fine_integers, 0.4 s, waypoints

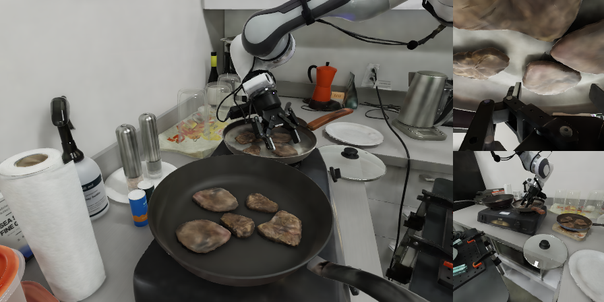R 535 58 152, -65 20 -74, -30 -95 1, 88. Camera 257 649 481, 56 -68 -48, -77 -64 1
53452,5781,15181,-28024,4358,10925,8756

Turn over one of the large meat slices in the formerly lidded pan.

54063,6184,14876,-27861,4384,10959,8359
